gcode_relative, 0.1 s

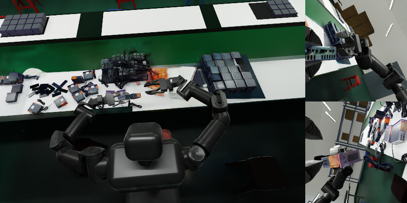R 498 -20 236, -6 99 -15, -97 -10 -23, 38. L 462 103 214, 12 -99 -4, -91 -9 -41, 28. Camera -140 -38 1232, 48 -2 -88, -8 -100 -2

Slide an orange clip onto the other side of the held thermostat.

T1 G91 G1 X1.4 Y-2.8 Z-3.1 A-0.8 B1.0 C-1.1 S38.5
T2 G91 G1 X-5.1 Y1.6 Z-1.2 A1.0 B-1.1 C0.3 S0.0
